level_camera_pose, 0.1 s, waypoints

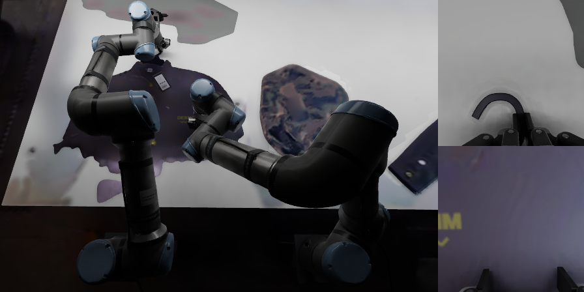R -56 966 434, 0 100 0, 100 0 -2, 70. L -287 960 863, 2 95 30, 100 0 -6, 9. Camera 978, 0 94 35, 100 0 0
R486742358500600500600500498070 L428740466502595530600500494009

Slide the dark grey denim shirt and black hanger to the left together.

R483742358500600500600500499070 L425740466502595531600500494005
